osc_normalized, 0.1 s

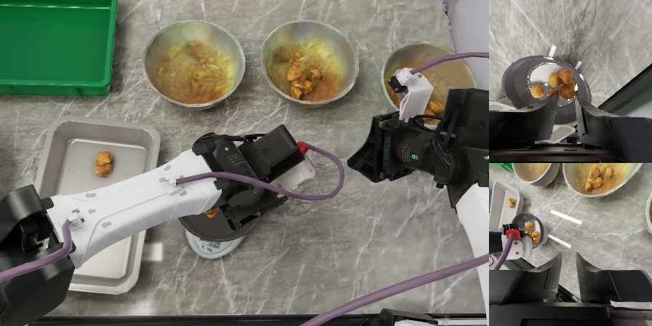R 292 -260 161, 54 49 -69, 39 -87 -32, 30. L 225 -63 73, 13 -25 -96, -89 -47 0, 33. Camera 3 -10 848, 37 -8 -93, -2 -100 8

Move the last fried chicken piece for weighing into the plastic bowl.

[0.000, 0.000, 0.000, 0.000, 0.000, 0.000, 0.26, -0.002, -0.003, 0.000, 0.000, 0.000, 0.000, 0.23]
